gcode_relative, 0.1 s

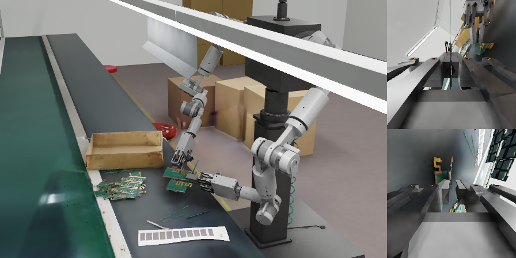R 412 -25 47, 57 57 -59, 42 42 81, 12. L 386 133 111, 64 -77 1, -39 -33 -86, 2. Camera 934 1677 917, -32 -88 -34, -94 34 0

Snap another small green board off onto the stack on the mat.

T1 G91 G1 X0.0 Y0.0 Z0.0 A0.0 B0.0 C0.0 S13.7
T2 G91 G1 X0.0 Y0.0 Z0.0 A0.0 B0.0 C0.0 S0.0
